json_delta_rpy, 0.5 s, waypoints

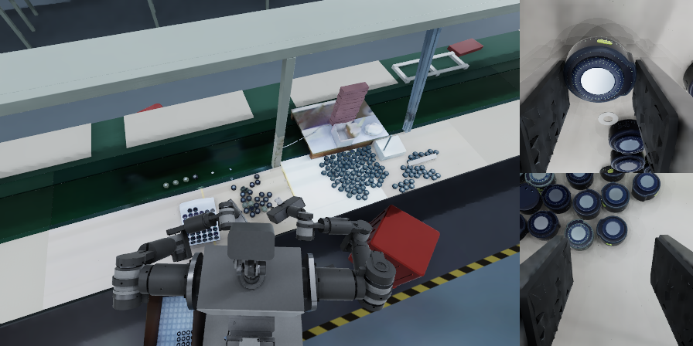R 393 -96 97, 48 32 -82, 57 -82 1, 37. L 333 57 27, 14 -20 -97, 82 57 0, 30. Camera -134 -15 1278, 52 0 -86, 2 -100 1

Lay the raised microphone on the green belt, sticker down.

{"right": {"position": {"x": -0.1, "y": 0.1, "z": 0.0}, "grip": 0.42}, "left": {"position": {"x": 30.5, "y": 77.0, "z": 80.3}, "rotation": {"roll": -0.2, "pitch": -0.2, "yaw": 10.9}, "grip": 0.21}}
